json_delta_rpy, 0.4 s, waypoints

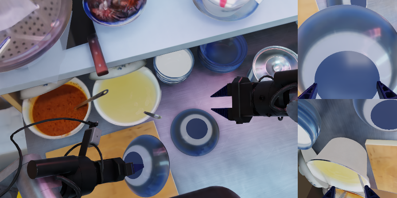R 392 -238 223, 40 44 -80, -92 23 -33, 35. L 277 38 227, 12 -68 -72, -22 -73 65, 69. Camera 124 31 1084, 36 -10 -93, -26 -96 0

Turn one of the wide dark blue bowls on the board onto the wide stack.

{"right": {"position": {"x": -108.9, "y": -32.5, "z": 62.6}, "rotation": {"roll": 22.4, "pitch": -2.2, "yaw": -4.7}, "grip": 0.35}, "left": {"position": {"x": 40.9, "y": -109.8, "z": 58.5}, "rotation": {"roll": -25.2, "pitch": 4.2, "yaw": 3.0}, "grip": 0.42}}
